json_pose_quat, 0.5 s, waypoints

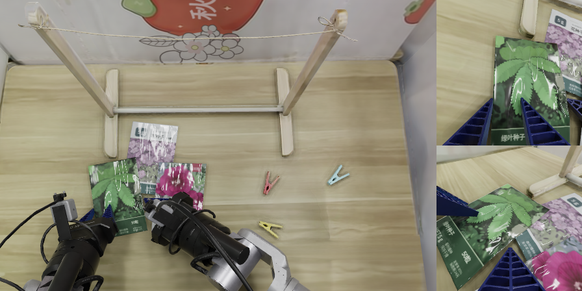R 302 91 8, 51 73 -46, 82 -57 1, 0. L 289 198 16, 66 -6 -75, 14 -97 20, 41. Camera 215 -70 954, 21 -2 -98, -7 -100 0
{"right": {"position": [0.302, 0.091, 0.008], "rotation": [0.238, -0.757, -0.400, -0.460], "gripper": 0.000}, "left": {"position": [0.289, 0.198, 0.016], "rotation": [0.068, 0.929, 0.100, 0.349], "gripper": 0.041}}

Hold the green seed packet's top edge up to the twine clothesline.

{"right": {"position": [0.299, 0.092, 0.006], "rotation": [0.239, -0.759, -0.400, -0.455]}, "left": {"position": [0.289, 0.193, 0.027], "rotation": [0.130, 0.920, 0.121, 0.349], "gripper": 0.040}}
